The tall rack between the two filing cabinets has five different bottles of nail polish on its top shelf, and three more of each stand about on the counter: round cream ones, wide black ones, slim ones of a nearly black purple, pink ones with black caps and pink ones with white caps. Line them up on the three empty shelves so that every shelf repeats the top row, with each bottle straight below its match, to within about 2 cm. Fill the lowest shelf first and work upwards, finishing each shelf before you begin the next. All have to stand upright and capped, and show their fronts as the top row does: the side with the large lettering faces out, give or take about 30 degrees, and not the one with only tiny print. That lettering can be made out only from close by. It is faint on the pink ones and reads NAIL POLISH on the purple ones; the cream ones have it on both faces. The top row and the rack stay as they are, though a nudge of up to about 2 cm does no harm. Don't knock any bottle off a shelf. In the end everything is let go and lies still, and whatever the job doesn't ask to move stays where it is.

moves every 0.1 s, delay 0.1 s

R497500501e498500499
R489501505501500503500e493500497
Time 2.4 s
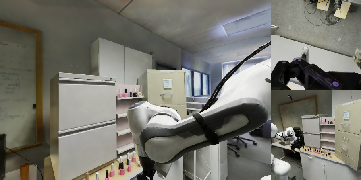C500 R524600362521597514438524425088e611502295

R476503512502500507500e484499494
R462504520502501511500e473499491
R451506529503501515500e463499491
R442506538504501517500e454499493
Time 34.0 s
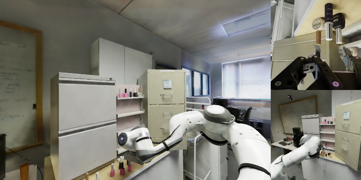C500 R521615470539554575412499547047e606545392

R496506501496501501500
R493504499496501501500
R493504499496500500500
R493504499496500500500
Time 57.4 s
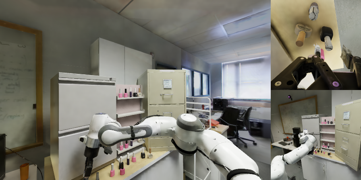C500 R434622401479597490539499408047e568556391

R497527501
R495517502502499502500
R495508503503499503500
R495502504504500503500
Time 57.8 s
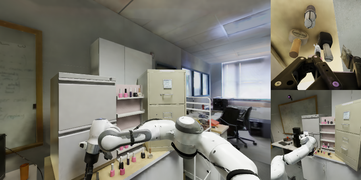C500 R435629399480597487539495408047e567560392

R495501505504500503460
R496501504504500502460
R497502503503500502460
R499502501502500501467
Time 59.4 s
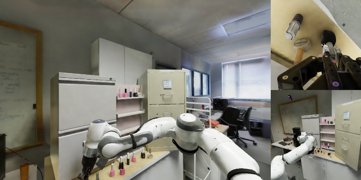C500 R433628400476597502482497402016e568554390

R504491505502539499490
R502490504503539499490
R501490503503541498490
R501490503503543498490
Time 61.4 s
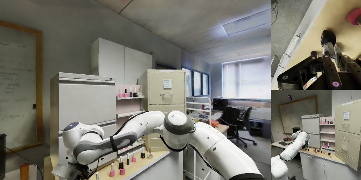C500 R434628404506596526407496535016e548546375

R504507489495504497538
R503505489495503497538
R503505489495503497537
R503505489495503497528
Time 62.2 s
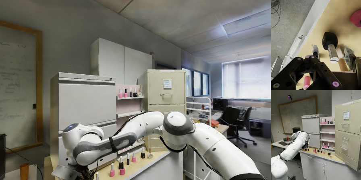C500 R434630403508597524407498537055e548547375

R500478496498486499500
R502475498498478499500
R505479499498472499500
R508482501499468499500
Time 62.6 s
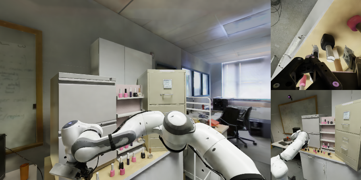C500 R433625401506597522404500527054e548546374

R509486501500465500500
R508489501502464501500
R508490502504462502500
R508490502505461502500
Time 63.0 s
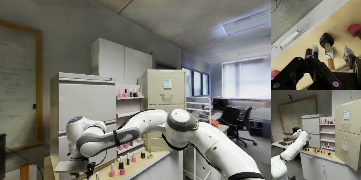C500 R433622400500598519400501498054e552545377

R508489501507458503492
R508488500508456504492
R509487499512452507495
R510486497516449510500e557480516
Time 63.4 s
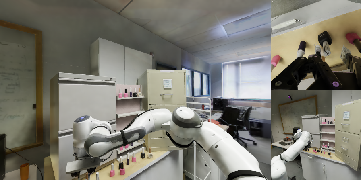C500 R433620400490597520408499461046e560544382

R512486496523454517500e568475514
R515486494529461524500
R518490492530473526500
R520494487528482526500
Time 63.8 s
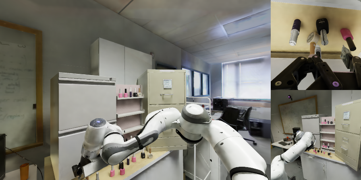C500 R432617403463588530431496427046e574541386

R518498485524492524500
R513501485521497522500
R509502486517500518500
R506501488513500514500
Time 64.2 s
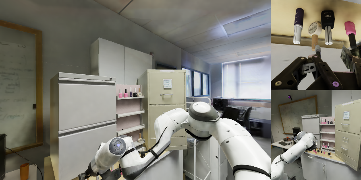C500 R434618402442567546437498422046e584539388

R506498490509499509500
R506494493507499505500
R505492493505499503500
R505491493505498502500
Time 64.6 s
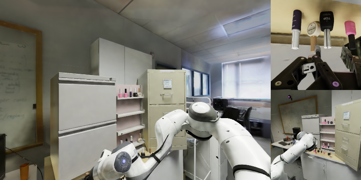C500 R435620402437559550436497423046e584539388

R505492492505498501500
R505492492504498501500
R505493493504498501500
R505494495
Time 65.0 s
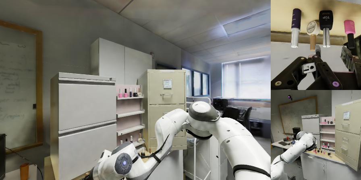C500 R435619401436557551437498423046e584538387

R504496498
R503498500
hold
hold
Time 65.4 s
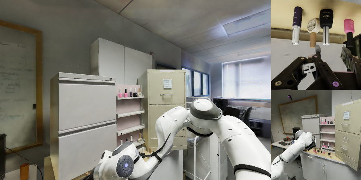C500 R436618400436556553437501422046e584534385

R498501499
R497501497
R497501497
R497501497
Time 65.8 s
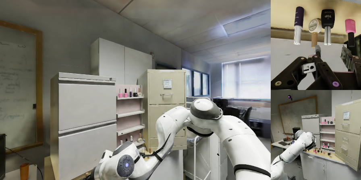C500 R436618400436556553437501422046e585534385

R498501498
R498501499
hold
hold
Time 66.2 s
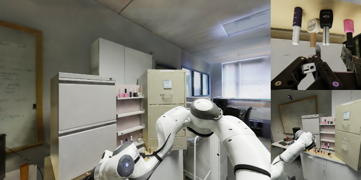C500 R436618399435556552438500422046e585535385

hold
hold
R499499501
R499499501
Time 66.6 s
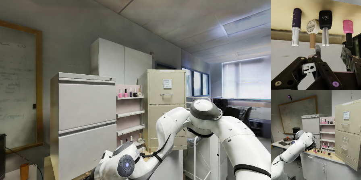C500 R436618399435556551438499422046e585535386

R499499501
hold
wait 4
R497504505
R495509510
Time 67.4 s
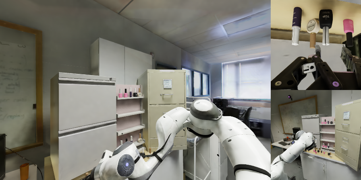C500 R436618400435556552438500422046e585536386

R492518512
R490527512
R488531508
R487531505
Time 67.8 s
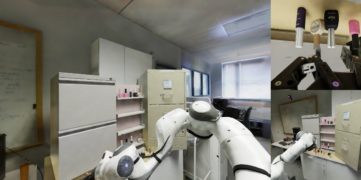C500 R435621404435555553437501422046e584538387

R488523502
R491514500
R493507500
R495504500
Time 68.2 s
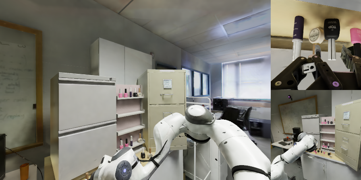C500 R433627405435556552438500422046e582543390

R496503500500501500460
R497504499500500500460
R497504498500500500460
R498503499500500500467
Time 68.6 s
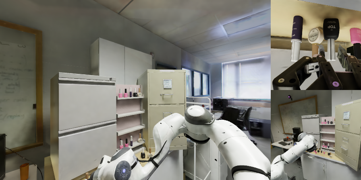C500 R433628405435556552438500422028e581543390

R499502500499501500477
R500501501499501500485
R501493500499501500485
R502485499499501500485
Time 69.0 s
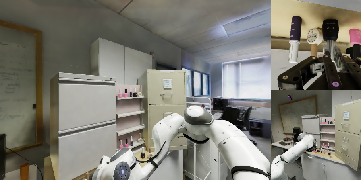C500 R432628405435556552438500422015e580543389

R502474499499502500490
R503464498499503500490
R506451499500505500490
R510444500501506499490
R518436507502508498490
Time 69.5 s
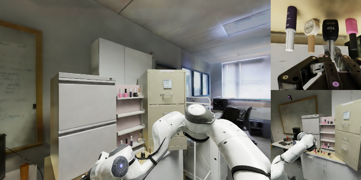C500 R430620403435556551436496423015e581541388

R524431512503509497490
R538439525504510496490
R549450536504511495490
R562468551504511495490
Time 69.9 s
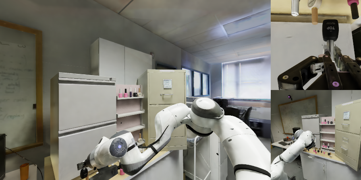C500 R432601407438555556431494428015e586532384

R570481560503510495490
R574491565502509495490
R574496564501507495490
R572498562500505496490
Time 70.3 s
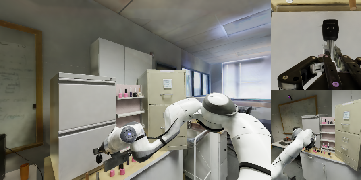C500 R449595426445555563423497436015e598527381

R570499559500504497490e550502494
R567500558500503497490
R565501558500502498490
R562503558500501498490
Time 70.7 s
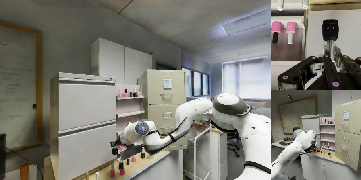C500 R469595447450555567420499441015e611528380

R561504561
R559503564500500499490
R557503566
R554504568500500500490
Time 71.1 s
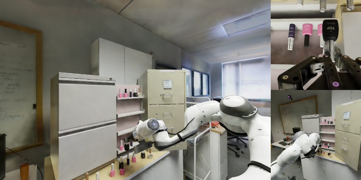C500 R488598466453557568418500443015e621532380

R551506569
R542508570
R533510571
R515511564
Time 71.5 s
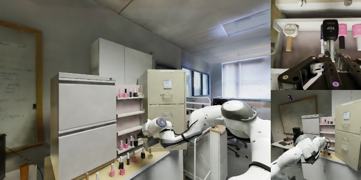C500 R504601487454557568417501444015e626538382

R499512558
R485511545
R480510536
R481507527
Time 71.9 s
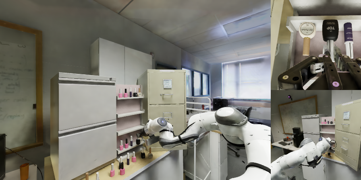C500 R507606503454557568417501444015e624547388

R487505522
R494502516
R499500511
R501498507
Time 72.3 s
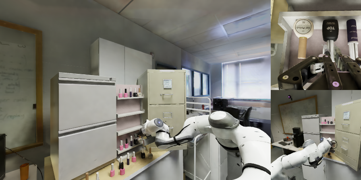C500 R502608508453556568418500443015e619553392

R502498504
R502498502
R501498501
hold
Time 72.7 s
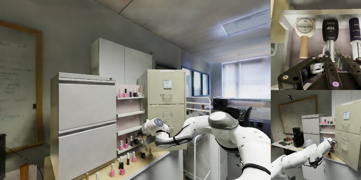C500 R503608509453556568418500443015e618554392

hold
hold
hold
R500503500
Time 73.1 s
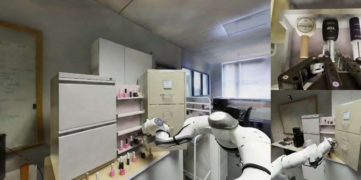C500 R503608509453557567418500443015e618554392

R500506500
R500507500
R500506500
R501504501501500500521
R501502501502500500521
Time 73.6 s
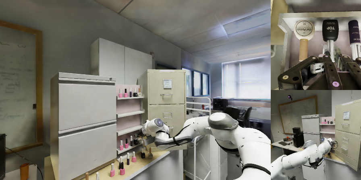C500 R502610509452557567418498442015e619555393

R501502501502500499521
R502503501502500499512
R502503501
R502503501
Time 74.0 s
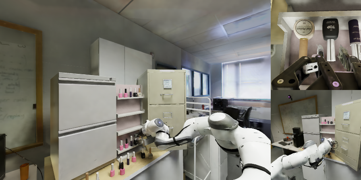C500 R502609509452556567419499442036e619555393

R504501497
R507499493
R510496488
R513495484
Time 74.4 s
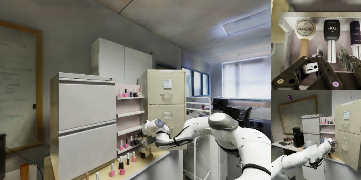C500 R503610509452556568419501441036e619555393

R520494475499503501500
R525491467499506500500
R532492461501515501500
R538495458503523501500
